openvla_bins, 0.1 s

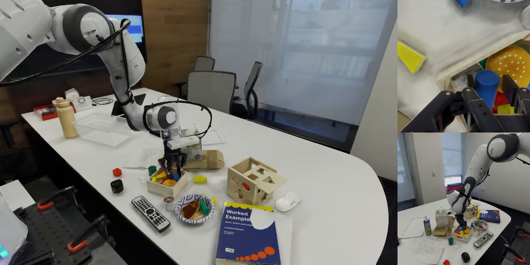R -104 190 980, 9 98 17, -79 17 -59, 39. Camera 659, -1 -90 -43

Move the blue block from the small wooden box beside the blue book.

128 128 128 128 128 128 112
